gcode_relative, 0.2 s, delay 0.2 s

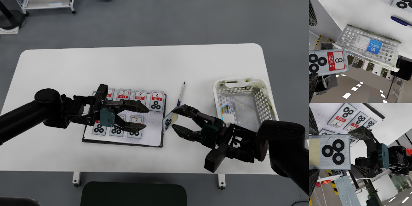R 389 -220 164, 44 85 -28, 54 0 84, 57. L 385 -137 153, -10 -98 -17, 37 -19 91, 76. Camera 133 -214 858, 41 8 -91, 3 -100 -7

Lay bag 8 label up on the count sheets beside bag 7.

T1 G91 G1 X-3.0 Y9.2 Z0.4 A1.3 B-1.3 C0.6 S42.4
T2 G91 G1 X-2.5 Y-0.1 Z2.6 A-1.7 B1.2 C-0.5 S75.6
